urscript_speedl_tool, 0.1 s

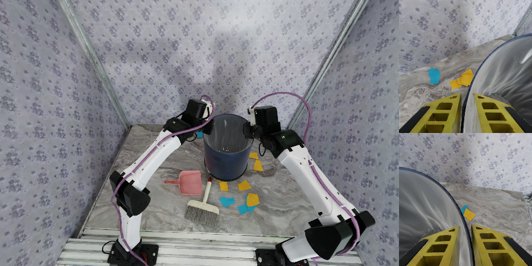R 214 497 494, -2 56 83, 99 -8 8, 10. L 35 506 535, 44 55 71, 86 -4 -51, 10. Camera 831, -2 73 68, 100 2 0

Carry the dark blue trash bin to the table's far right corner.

speedl(in_tool([-0.008, 0.021, 0.001, -0.03, -0.02, -0.02]), a=5) # right
rq_move(255) # right
speedl(in_tool([0.002, 0.018, 0.017, 0.00, 0.00, 0.00]), a=5) # left
rq_move(255) # left
